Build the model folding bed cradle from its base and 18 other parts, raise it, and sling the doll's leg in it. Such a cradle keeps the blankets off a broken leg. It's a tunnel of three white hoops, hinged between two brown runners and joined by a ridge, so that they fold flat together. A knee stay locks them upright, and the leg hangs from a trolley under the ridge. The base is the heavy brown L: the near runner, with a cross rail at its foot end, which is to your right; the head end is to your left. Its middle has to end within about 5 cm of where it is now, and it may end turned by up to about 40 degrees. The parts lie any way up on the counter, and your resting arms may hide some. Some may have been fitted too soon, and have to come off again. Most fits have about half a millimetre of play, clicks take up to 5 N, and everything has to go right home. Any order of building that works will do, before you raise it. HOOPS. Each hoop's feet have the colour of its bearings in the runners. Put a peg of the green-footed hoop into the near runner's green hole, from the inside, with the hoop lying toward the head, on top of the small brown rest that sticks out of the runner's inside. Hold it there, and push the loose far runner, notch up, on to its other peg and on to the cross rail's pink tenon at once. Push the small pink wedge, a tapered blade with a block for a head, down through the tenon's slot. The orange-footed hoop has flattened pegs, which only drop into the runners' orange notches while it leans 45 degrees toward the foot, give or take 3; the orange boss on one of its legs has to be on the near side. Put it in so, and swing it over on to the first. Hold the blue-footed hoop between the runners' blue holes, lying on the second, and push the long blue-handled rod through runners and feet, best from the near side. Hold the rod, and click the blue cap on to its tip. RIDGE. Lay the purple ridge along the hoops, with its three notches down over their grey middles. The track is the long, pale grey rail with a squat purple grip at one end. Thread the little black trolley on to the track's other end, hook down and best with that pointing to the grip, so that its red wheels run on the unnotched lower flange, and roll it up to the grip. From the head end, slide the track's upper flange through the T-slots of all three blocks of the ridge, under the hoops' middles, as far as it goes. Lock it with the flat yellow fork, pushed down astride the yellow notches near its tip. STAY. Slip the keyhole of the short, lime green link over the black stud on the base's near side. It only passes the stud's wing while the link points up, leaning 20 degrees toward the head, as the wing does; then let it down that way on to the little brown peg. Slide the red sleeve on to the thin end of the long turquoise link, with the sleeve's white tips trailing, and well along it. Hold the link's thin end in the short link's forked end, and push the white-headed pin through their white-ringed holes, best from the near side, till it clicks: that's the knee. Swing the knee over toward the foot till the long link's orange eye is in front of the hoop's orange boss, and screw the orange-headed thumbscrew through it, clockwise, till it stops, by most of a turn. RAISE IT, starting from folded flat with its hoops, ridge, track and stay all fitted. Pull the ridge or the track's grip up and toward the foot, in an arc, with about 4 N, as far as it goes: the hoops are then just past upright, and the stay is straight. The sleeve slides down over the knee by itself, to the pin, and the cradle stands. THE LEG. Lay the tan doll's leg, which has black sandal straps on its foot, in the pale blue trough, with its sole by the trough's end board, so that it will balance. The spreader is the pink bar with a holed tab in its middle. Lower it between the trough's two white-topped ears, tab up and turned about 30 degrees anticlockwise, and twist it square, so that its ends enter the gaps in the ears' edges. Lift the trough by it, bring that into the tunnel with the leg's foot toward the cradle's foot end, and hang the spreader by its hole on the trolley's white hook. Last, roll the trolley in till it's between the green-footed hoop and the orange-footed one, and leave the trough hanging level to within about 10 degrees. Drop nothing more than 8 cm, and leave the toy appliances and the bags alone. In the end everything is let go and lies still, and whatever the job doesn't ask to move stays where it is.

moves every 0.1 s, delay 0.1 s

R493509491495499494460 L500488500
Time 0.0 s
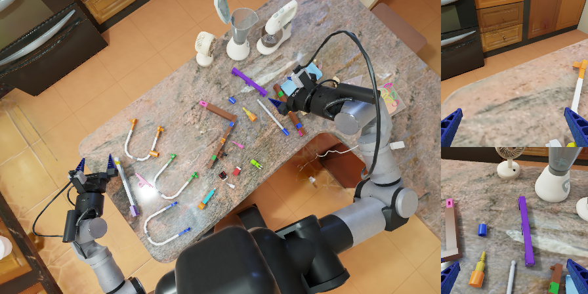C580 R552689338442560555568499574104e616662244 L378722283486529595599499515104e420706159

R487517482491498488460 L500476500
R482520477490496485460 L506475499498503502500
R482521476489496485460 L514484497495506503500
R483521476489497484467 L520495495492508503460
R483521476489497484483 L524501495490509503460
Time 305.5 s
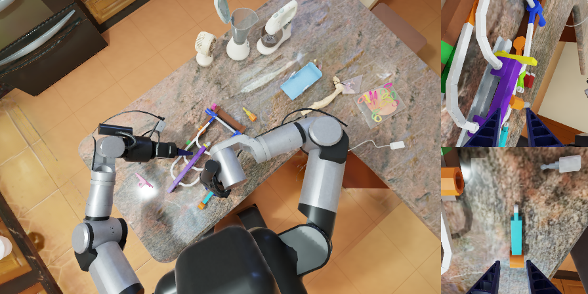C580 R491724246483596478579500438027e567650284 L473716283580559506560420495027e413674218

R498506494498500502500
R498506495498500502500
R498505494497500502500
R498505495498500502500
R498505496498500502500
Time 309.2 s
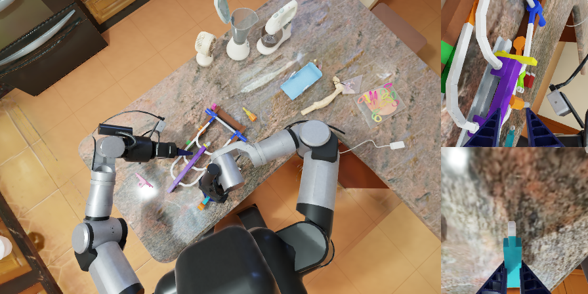C580 R487735240478594472578499437014e567659283 L473716283580559506560420495027e413674218

R502483524504511497490
R503483530504515496490
R503484532504516496490
R503485532504515496490
R501490519503508498490 L501492488499494501513
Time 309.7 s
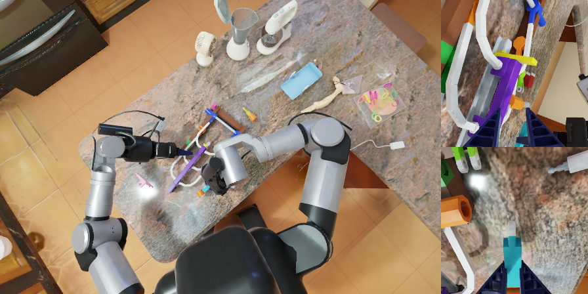C580 R489727253479596483561499421014e570652284 L473716283580559506560420495027e412674216

R499496507e502502500 L502484476498489502513
Re501505500 L502488479500494502507
L505494476499493502500
L503496470497486502500
L503497472499490502500
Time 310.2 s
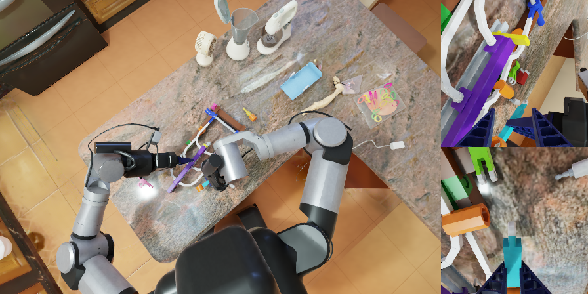C580 R489725256479597485558500418014e570651284 L474711274576562517562422510039e402675203

L505499472499491502500
L504500468498487503500
L504503463498487503500
L505504467499489502500
L504505473499490502500e494499471
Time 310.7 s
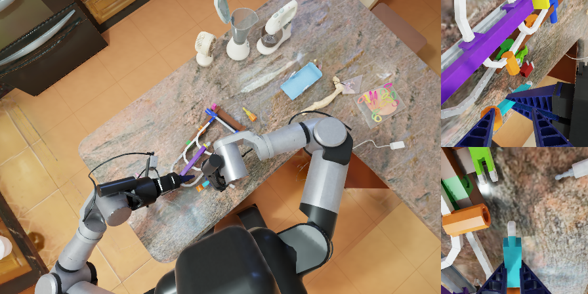C580 R489725256479597485558500418014e570651284 L475712259567567532561426527039e393673184

L504502483499495501500e498502483
L503503488499497500500
L500506490499495501500
L501507489499496501500
L502506490500497500500
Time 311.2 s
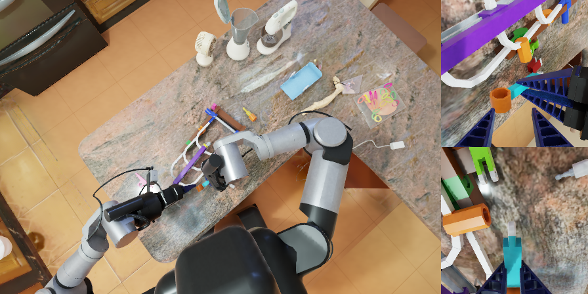C580 R489725256479597486558500418014e570651284 L475714251562569538559427535039e391673175

L501506492
L502505492499498500500
L501504494499497501500
L501504494
L501504493499498500500
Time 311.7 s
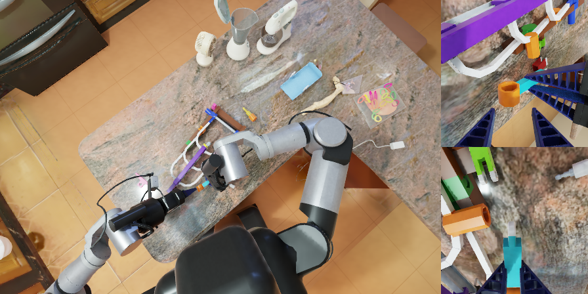C580 R489725256479597485558500418014e570651284 L476716248560569540558428539039e391673172

L501503495
L501501497
hold
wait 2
L505506502
L509511505
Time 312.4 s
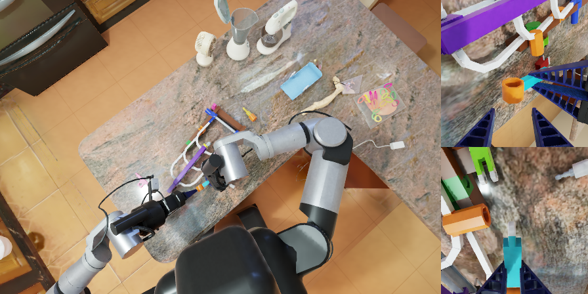C580 R489725256479597485558500418014e570651284 L476718247559570541557428540039e391673171

L510512506
L506508505
L505506503
L504506504
L504506504
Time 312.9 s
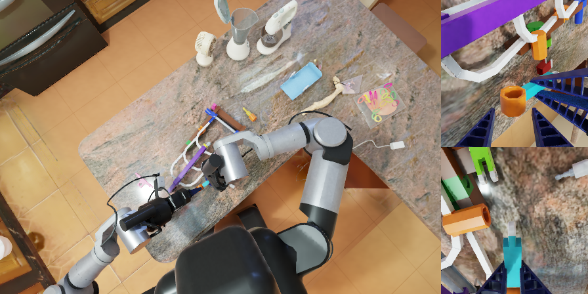C580 R489725256479597485558500418014e570651284 L480722249559569541557428540039e393678174

L504506504500499500500
L504506503
L504506503
L502504502
hold
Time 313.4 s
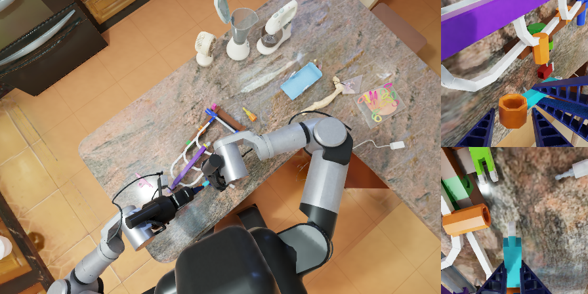C580 R489725256479597485558500418014e570651284 L482724251559569541556428540039e395681175

L499500501500500500461
L499500501500500500461
L499500501500500500475
L499500501500500500475
L499500501500500500475
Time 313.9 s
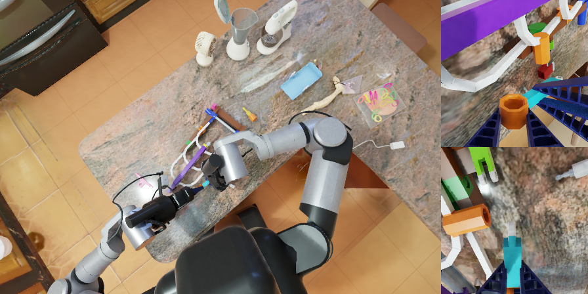C580 R489725256479597486558500418014e570651284 L482725251559569541556428540026e395681175

hold
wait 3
R500500500500500500514
R500500500500500500511
R500500500500500500509
hold
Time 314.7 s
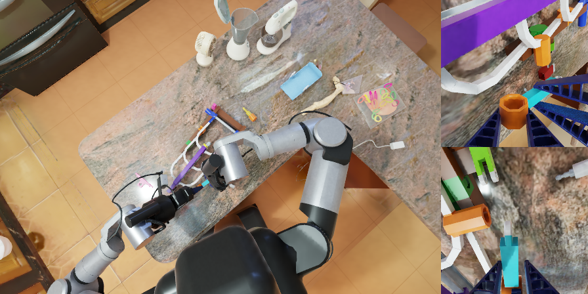C580 R489725256479597486558500418024e570650284 L482725251559569541556428541026e395681175

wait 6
R502490501
R504480503
R505475506
R505476506
R502485504
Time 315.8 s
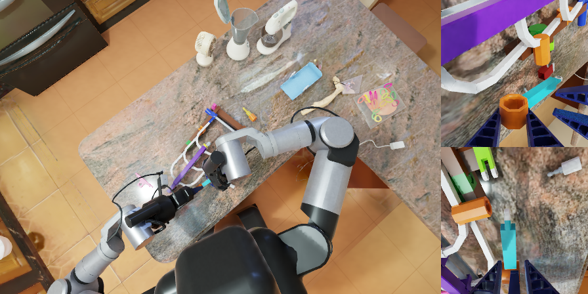C580 R491718257480597485557499418024e572647283 L482725251559569541556428540026e395681175

R500495503
hold
hold
R515498506501495499510
R529496511502490498510
R531496512502491498506
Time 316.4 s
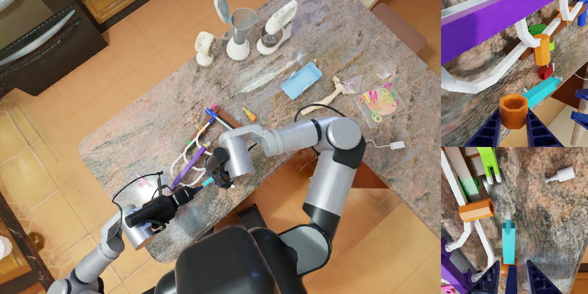C580 R495715259481597485562500422030e575644282 L482725251559569541556428540026e395681175

R529505511502491499500
R530513511502490498500
R529516510501491498500
R522512507501494498500
R515513506501496499500
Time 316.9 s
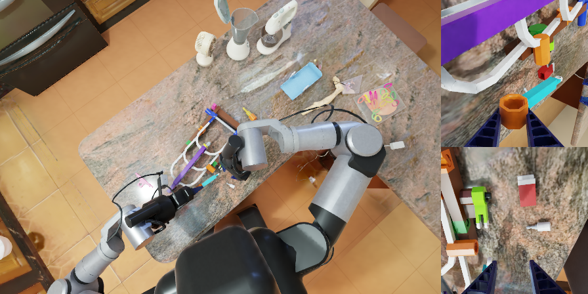C580 R510719264487598485575501434033e586643278 L482725251559569541556428540026e395681175

R512514505501496499500
R512514504
R509511504500498499500
R507509503
R506507502500499500500
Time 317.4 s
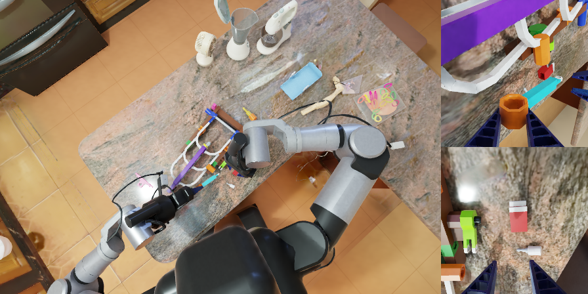C580 R514724266488598486579500439033e589644277 L482725251559569541556428540026e395681175

R505506502501499500500
R505506502501499499500
R505506501500498499500e502506499
R505506502e503507498
R503504502
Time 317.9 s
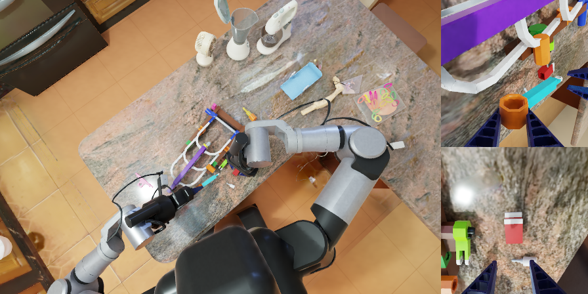C580 R517727266490598486581500441033e590645276 L482725251559569541556428540026e395681175

R501502501
hold
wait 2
R500511500
R499519499501499500500
R500520496
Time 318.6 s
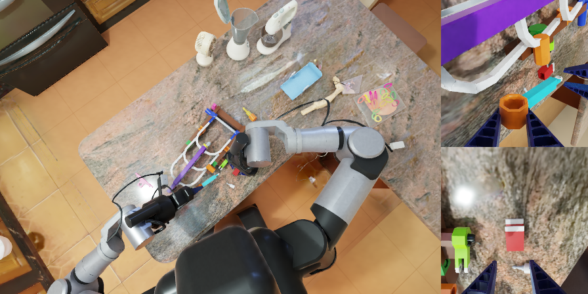C580 R517731267490599487581501442033e590647276 L482725251559569541556428540026e395681175

R499515497
R500512498
R500510499
R500509499
R499508499
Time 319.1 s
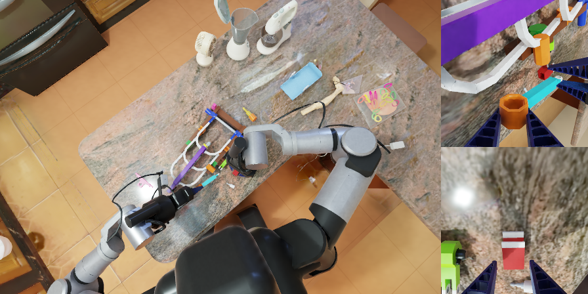C580 R517737266490599487581501442033e589651276 L482725251559569541556428540026e395681175

R500507498
R500507498
R500507499
R500505499
R500502500
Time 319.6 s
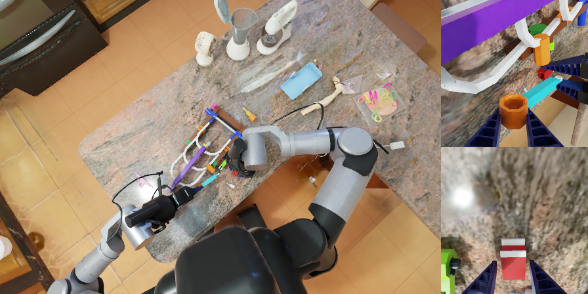C580 R516740266490599487581501442033e588653277 L482725251559569541556428540026e395681175

hold
R500501499500500500466
R500501499500500500466
R500501499500500500480
R500500499500500500480
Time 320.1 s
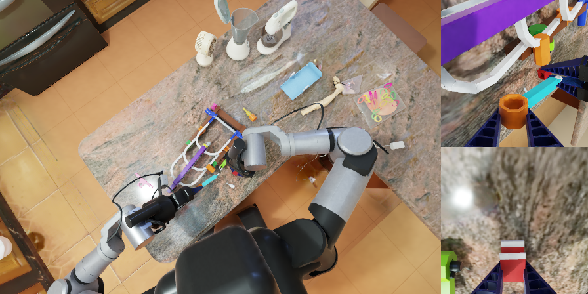C580 R516740266490599487581501442021e588652277 L482725251559569541556428540026e395681175

R500500499500500500480
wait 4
R500487500
R500473500
R491468504501506500490
R482471505501513500490
R476470504501516501490
R473469504501518502490
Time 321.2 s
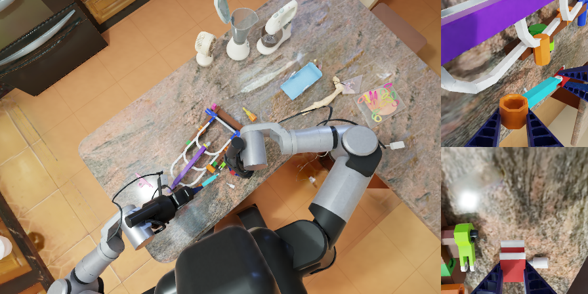C580 R511727266488599488570500429021e586648278 L482725251559569541556428540026e395681175

R477477504501514502490
R483485503501510501490
R492497502500505500490
R497503502
R500506502
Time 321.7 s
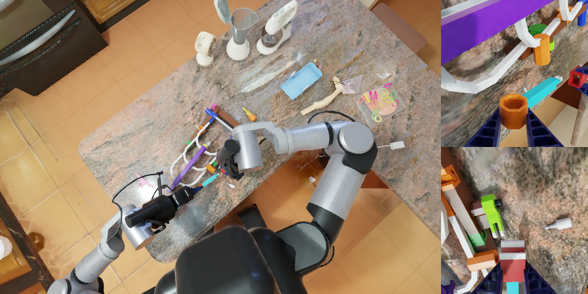C580 R504721267485598491558501419021e583646280 L482725251559569541556428540026e395681175

R500506501
R500506501e500509500
R500507501e500509500
R499505501
R499502501
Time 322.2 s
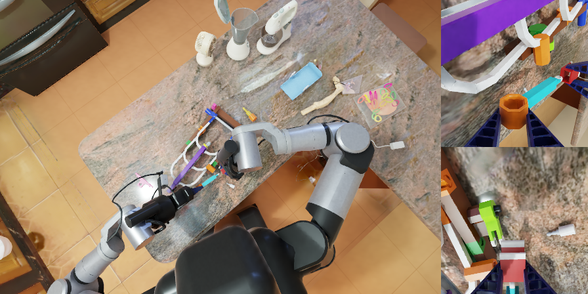C580 R504725267485598491558501419021e582649280 L482725251559569541556428540026e395681175

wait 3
R498500500
R496500499
R495500498500500499490
R495499498
R497499499
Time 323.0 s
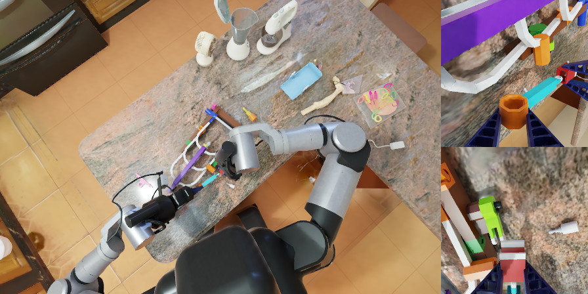C580 R502725266486598490558500419021e581650280 L482725251559569541556428540026e395681175

hold
hold
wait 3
R499500499
R497500498
R496500497
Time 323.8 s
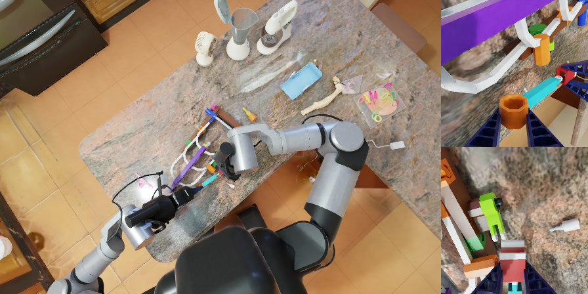C580 R501725266486599491558500419021e579650281 L482725251559569541556428540026e395681175

R496500497
R497500497
R497500497
R497500497
R496500497
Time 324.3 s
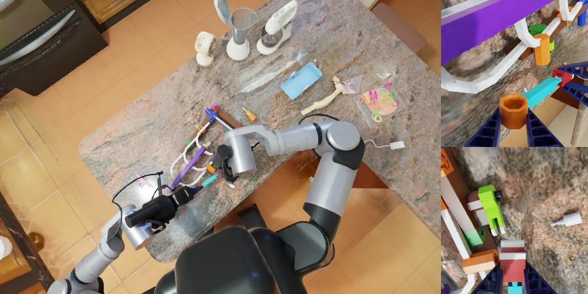C580 R500725265486599491558500419021e577651282 L482725251559569541556428540026e395681175

R496500497
R496500497
R497500497
R497500497
R497500497
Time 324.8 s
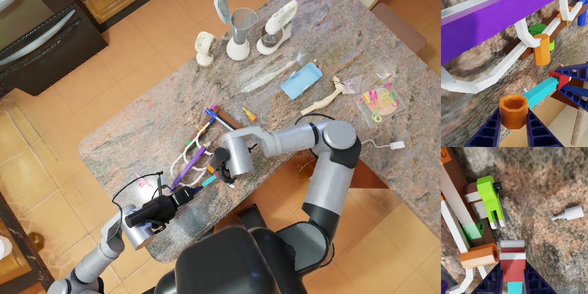C580 R498725263486599491558500419021e575652282 L482725251559569541556428540026e395681175

R496499497
R496499497
R496500497
R496500498
R496500498
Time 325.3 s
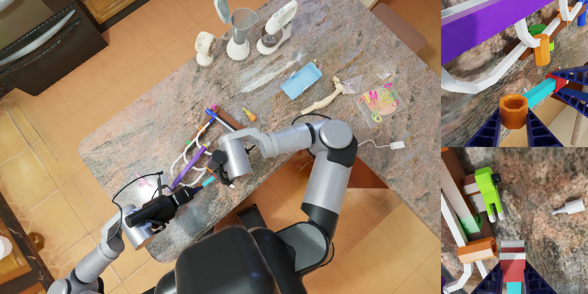C580 R496725262486599491558500419021e574652283 L482725251559569541556428540026e395681175

R497500499
hold
hold
hold
R497500499
R495500497
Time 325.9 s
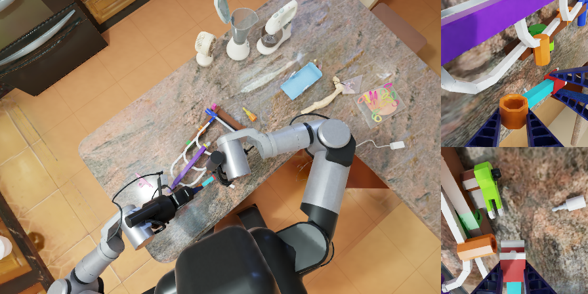C580 R495725262486599490558500419021e572652283 L482725251559569541556428540026e395681175

R494499496
R495499496
R495500497
R494500496
R494500496
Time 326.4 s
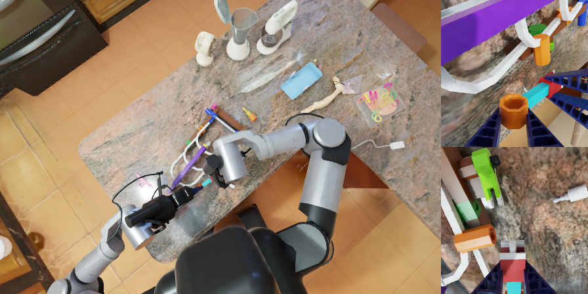C580 R493725260486599491558500419021e570653284 L482725251559569541556428540026e395681175

R494500496
R495500497
R495500497
R495500497
R494499496
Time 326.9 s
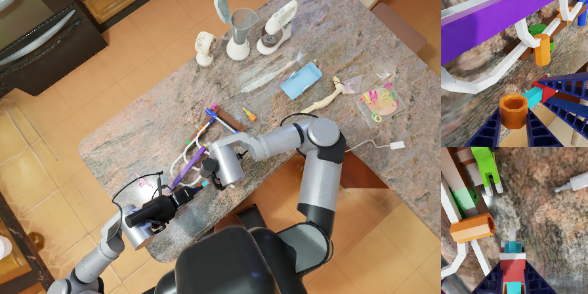C580 R490725258486599490558500419021e566654284 L482725251559569541556428540026e395681175

R494499496
R495500496
R495500496
R497500498
hold
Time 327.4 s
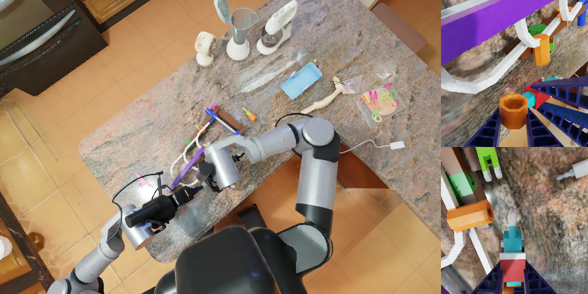C580 R488725256486599491558501419021e563654285 L482725251559569541556428540026e395681175

hold
hold
R500500500499499500514
R500500500499499500512
R500500500500500500510
hold
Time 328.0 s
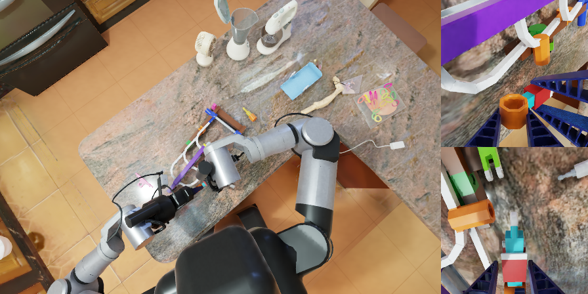C580 R488725256486599490559500419031e563654285 L482725251559569541556428540026e395681176

hold
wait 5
R502487501 L503502499498494502490
R503474502 L505504499497488504490
R504472504501496500500 L510502497497487504490
R505477503501492500500 L510502497496487504490
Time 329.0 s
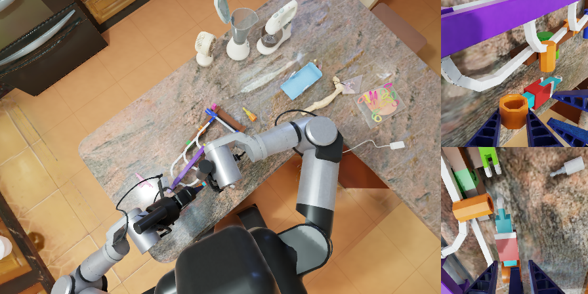C580 R489718256487599489561500421031e564651285 L483726251549574546553433552026e398685178

R506485502501487500495 L509503498497490504490
R507490502502483501495 L506504499498493503490
R508494501502483500500 L503511499499497501490
R508496500501483500500 L502517499
R507499500501482500500 L500514499
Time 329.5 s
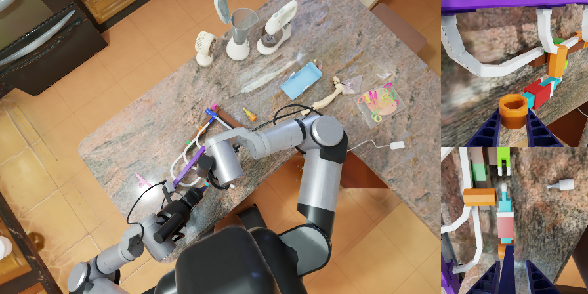C580 R493713256490599488582501443027e564648285 L485730250541577549550436559026e403691181

R507501500501482500500 L500505499
R508503499501482500500
R508503498501482500500
R509503498501482500500
R509504498501481499500
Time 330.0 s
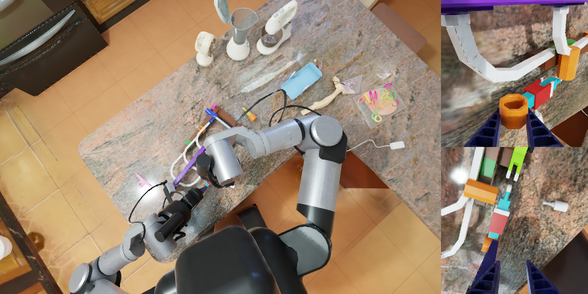C580 R496713255493599487595503470027e564648285 L485732250541577548549437560026e403692180

R509504498501481499500
R508504498500482500500
R508504498500482500500
R509505498501482499500
R509505498501482499500
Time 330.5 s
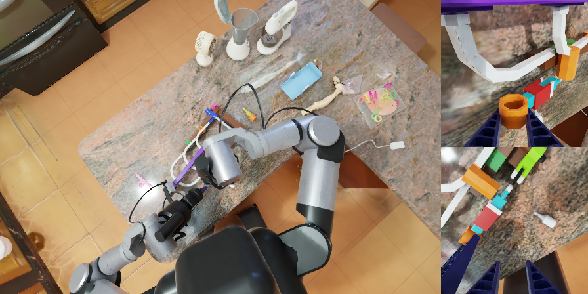C580 R501715254498599487600503508027e563649285 L486732250541577549549437559026e403692180

R509506498501481500500
R509506498501481500500e498494500
R509507498501482499500e498493501
R509505500502482500500
R509506499502481500500
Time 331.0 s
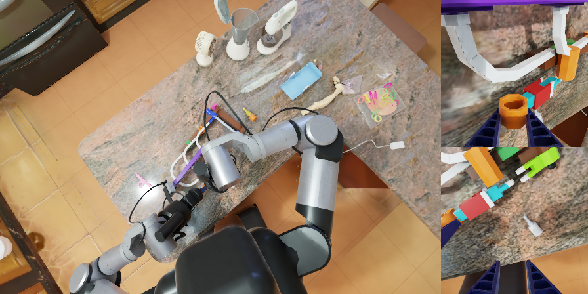C580 R505718253502599488592503539027e562649285 L486732250541577549549437560026e403692180

R509506499502481499500
R509506498501482499500
R508507499501482500500
R509509499501481500500e499495500
R509511498501482500500e499494500
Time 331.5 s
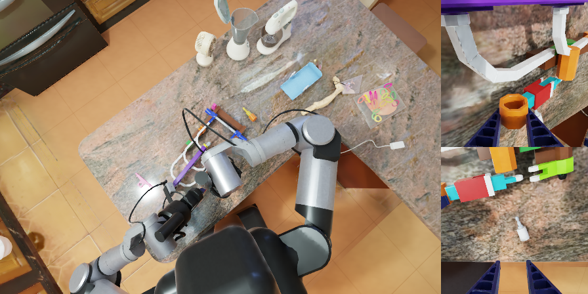C580 R509721253505600492573502568027e561649285 L486732250541577549549437560026e403692180

R507510500502486500500
R506509499501489499500
R504508499500491500500
R504507499500492500500
R504507499501493500500
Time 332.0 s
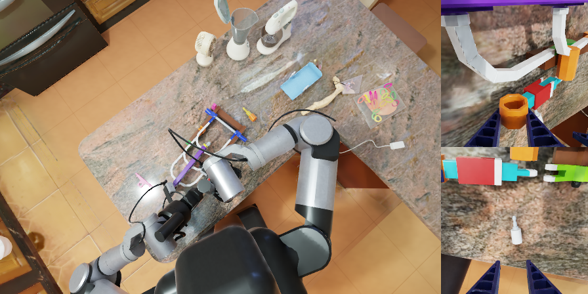C580 R511725252506600494556501583027e560649285 L485732250541577549549437560026e403692180

R504507500501493499500e498496500
R504507499500493499500e498495500
R503504500500495500500
R502502500
hold
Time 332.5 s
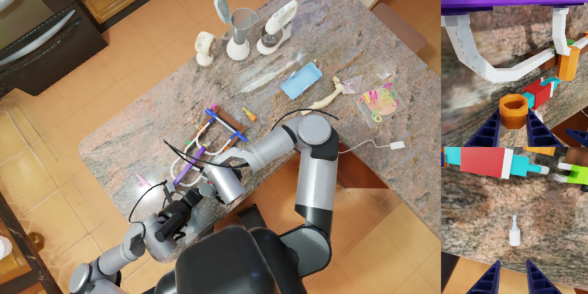C580 R513728252507600495546501589027e560649285 L485732250541577549549437560026e403692180

hold
hold
R501510501
R501518500501501500500
R502519498
R502515498
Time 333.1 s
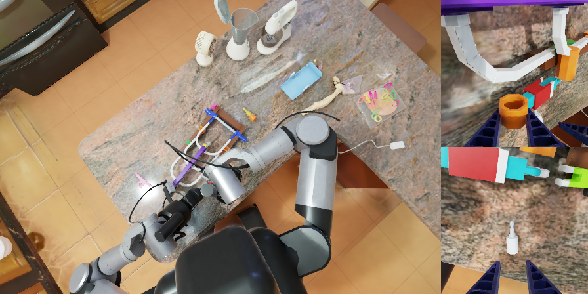C580 R513732252507600497547500588027e560651285 L485732250541577549549437560026e403692180

R501512499
R501510499
R500509500
R500508500
R500507499
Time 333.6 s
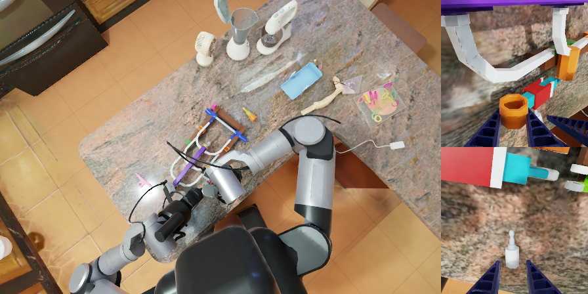C580 R514738252507600497547500588027e560654285 L485732250541577549549437560026e403692180

R500507499
R500507499
R500504499
hold
hold
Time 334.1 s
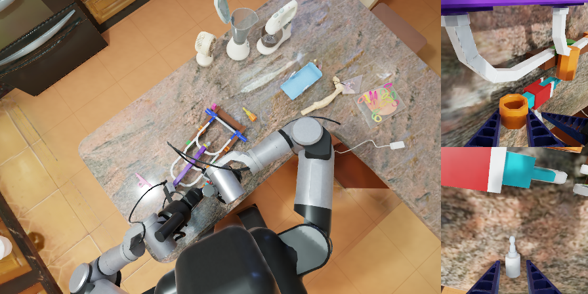C580 R514740252507600497547500588027e560655285 L485732250541577549549437560026e403692180

R500501500500500500473
R500501500500500500473
R500500500500500500486
R500500500500500500488
R500500500500500500488
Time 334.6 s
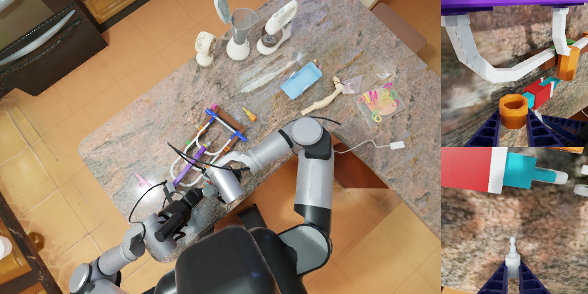C580 R514740252507600497547500588012e560655285 L485732250541577549549437560026e403692180

R500500500500500500488
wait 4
R500489500
R500477500
R498478505499502503490
R496485508498504506490
R495491511497506510490
R494495512496508514490
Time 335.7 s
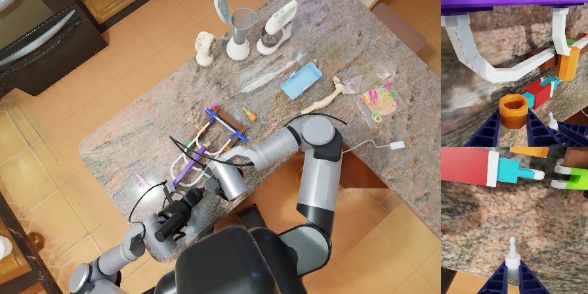C580 R512733254499600493551507586012e568650284 L485732250541577549549437560026e403692180

R496496513495509514490
R496496513495508513490
R495496513495508513490
R495496514495508513490
R498498509497505508490
